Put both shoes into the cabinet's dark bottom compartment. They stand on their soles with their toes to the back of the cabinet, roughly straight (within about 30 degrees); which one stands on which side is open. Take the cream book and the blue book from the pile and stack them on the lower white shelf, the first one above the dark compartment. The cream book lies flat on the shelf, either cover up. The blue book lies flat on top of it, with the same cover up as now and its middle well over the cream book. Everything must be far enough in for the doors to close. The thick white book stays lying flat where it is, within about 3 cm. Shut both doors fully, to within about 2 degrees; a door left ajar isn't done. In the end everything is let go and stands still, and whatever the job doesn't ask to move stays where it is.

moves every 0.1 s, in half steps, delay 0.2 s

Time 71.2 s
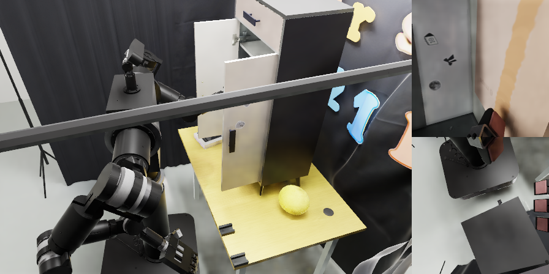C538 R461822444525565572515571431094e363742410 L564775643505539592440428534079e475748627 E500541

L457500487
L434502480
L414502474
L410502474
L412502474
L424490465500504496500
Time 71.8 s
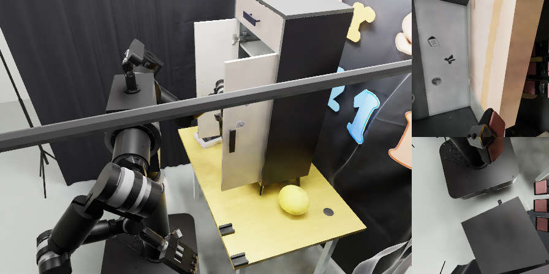C538 R461822444525565572515571431094e363742410 L547775638505539592440428534078e466755624 E500541

L432478458499508490500
L464462449500514482500
L493448443501518476500
L512448453499518478500
L525456463498516480500
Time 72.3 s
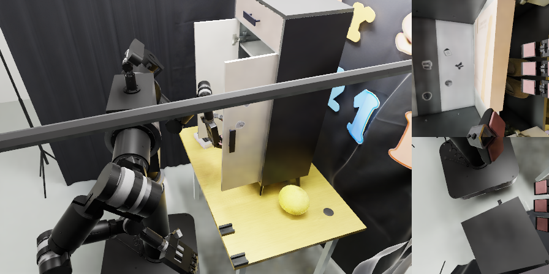C538 R461822444525565572515571431094e363742410 L531768626516538591435434539078e454762620 E500541

L532476486499508488500
L534496504
L539500511
L543500513e534486520
L545500513e535486524
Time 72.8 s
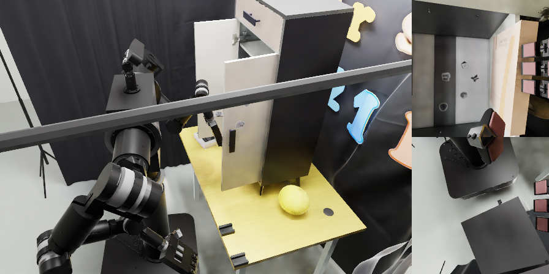C538 R461822444525565572515571431094e363742410 L539761621529536589432442545079e455762620 E500541

L545498515
L545500513
L545500513
L543500513
L545500513
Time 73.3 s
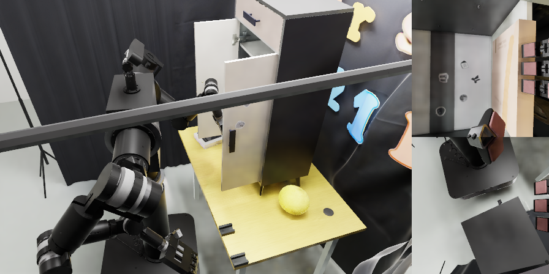C538 R461822444525565572515571431094e363742410 L552761625529536589432442545079e463758624 E500541

L533500510
L523498507e520488516
L512500503e514492516
L504500502
hold
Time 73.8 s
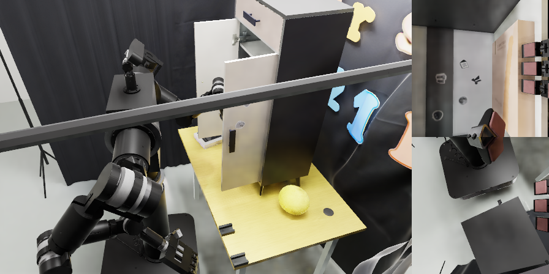C538 R461822444525565572515571431094e363742410 L560761627529536589432442545079e468755627 E500541

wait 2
L469500492500498500495
L440500483500498500495
L409518487502500504500
L384534496501498508500
L391556518501494512500
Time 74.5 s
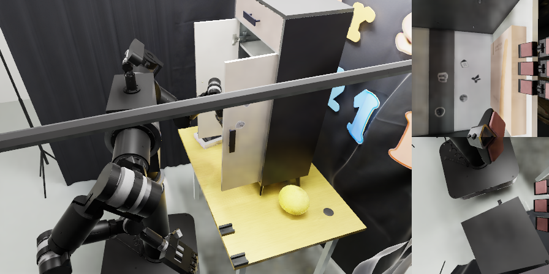C538 R461822444525565572515571431094e363742410 L551762625528536589432442545073e464758627 E500541

L405574537500494516500
L406578548500494518500
L406578552500494518500e416540517
L405574556498496518500e410536516
L403572557498496518500
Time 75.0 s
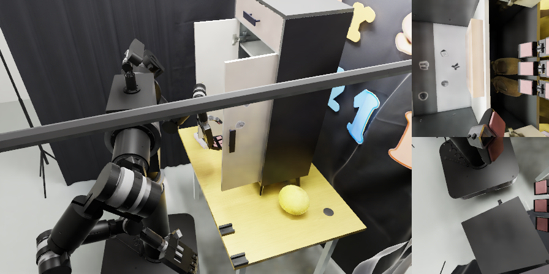C538 R461822443525565572515571431094e363742410 L523779633519539590439433542073e445770631 E500541

L404568562498498518500
L404564564496500518500
L404560570494500517500e406514534
L403558574494502517500e404508533
L401554575494502517500
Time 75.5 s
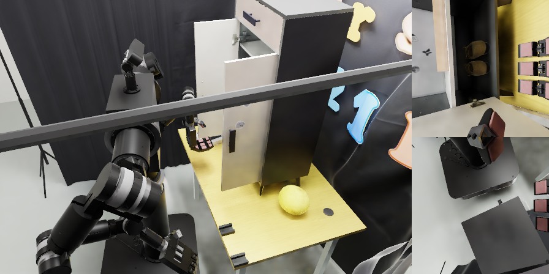C538 R460822443525565572515571431094e363742410 L497797650511544589451425543073e421778640 E500541

L403550578492504517500
L404544582490506517500
L404540586492508517500
L423530572492506515500
L441522556493504511500
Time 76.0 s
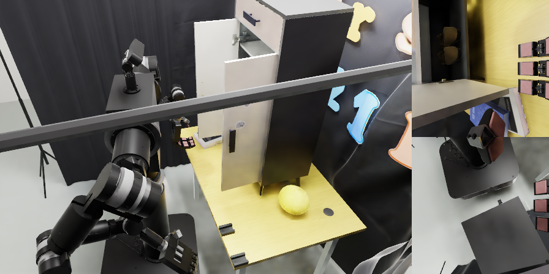C538 R460822443525565572515571431094e363742410 L471811670508553584466422552073e397777654 E500541

L470510529
L491502507
hold
hold
hold
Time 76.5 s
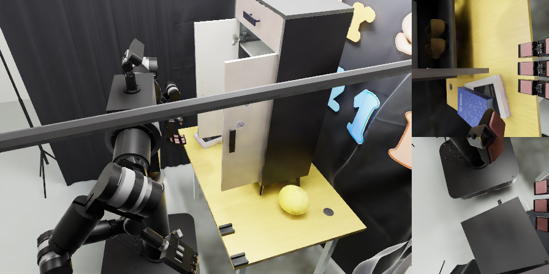C538 R461822444525565572516571431094e364742410 L460815680506557582472422556073e386774662 E500541

B501504499
B502509498
B504514498
B505518497
B506520497
B506520497
B507521497
B507521497
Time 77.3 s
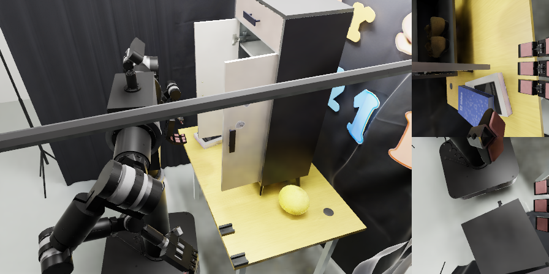C538 R461822447525565572515571431094e364742413 L461815684507557582472422556073e387774666 E500541

B507521497
B507521497
B507521497
B507521497
B507521496
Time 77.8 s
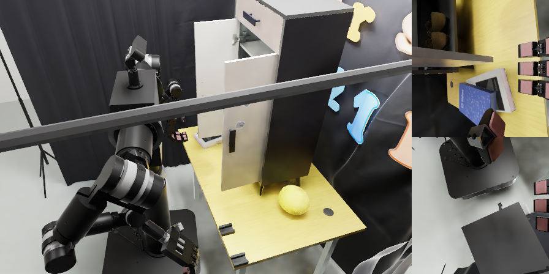C538 R462822453525565572515571431094e364742420 L463815689507557582473422556073e389774672 E500541

B506521497
B506521497
B506521497
B507521497
B507521497
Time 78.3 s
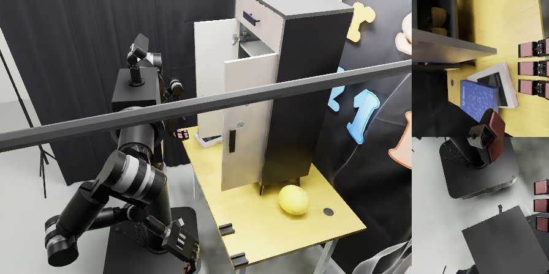C538 R462822459526565572514571431094e364742426 L465815695508557582473422556073e390774678 E500541

B507521497
B507521497
B507521496
B507521496
B507521497
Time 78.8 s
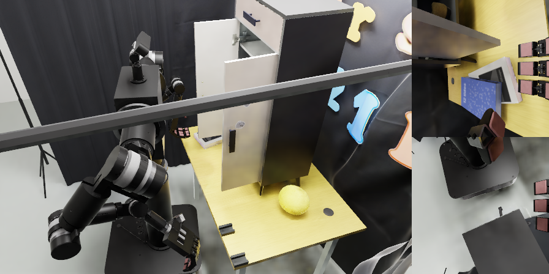C538 R462822465526565572514571431094e364742433 L466815701508557582473422557073e392774685 E500541

B507521497
B506521497
B506521497
B506521497
B507521497
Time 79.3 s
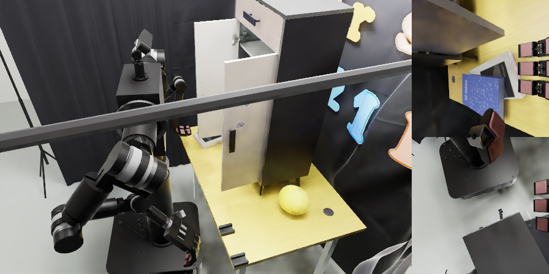C538 R463822471527565571514571431094e365742439 L469815707509557582474422557073e394774691 E500541

B507521496
B507521496
B507521497
B507521497
B507521497
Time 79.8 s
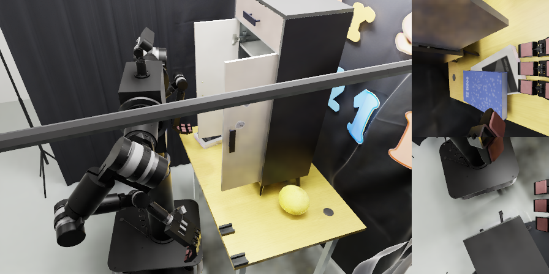C538 R463822476527565571513571431094e365742446 L471815713509557582474422557073e396774697 E500541

B507521497
B506521497
B506521497
B505516497
B504511498
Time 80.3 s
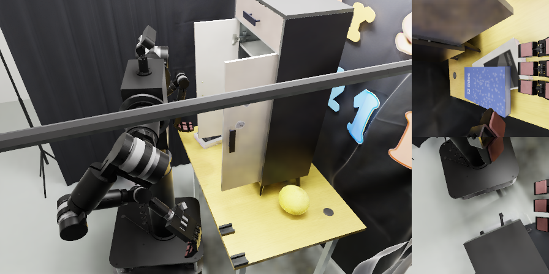C538 R464822482528565571513571431094e365742452 L473815718510557582475422557073e398774703 E500541

B503507499
hold
hold
hold
hold
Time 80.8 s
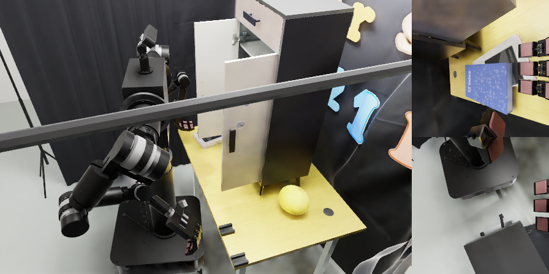C538 R464822485528565571513571431094e366742455 L474815721510557582475422557073e399774707 E500541

L505502508508514503540
L513502519516530505540
L520504528524544506515
L525504534527554508505
L523504534529556508500
L525504534532556506500
